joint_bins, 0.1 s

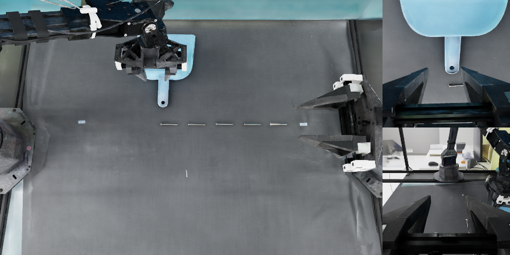R joints -1 -55 72 -9 -17 9, -4 -186 286, -1 100 -1, 100 1 0, 44. L joints 27 20 7 -4 66 -61, 172 86 77, -8 1 -100, 0 -100 -1, 42. Camera -171 -11 815, 28 1 -96, 1 -100 -1

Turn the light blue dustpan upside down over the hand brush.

128 128 128 128 128 128 181 125 109 146 134 125 138 170
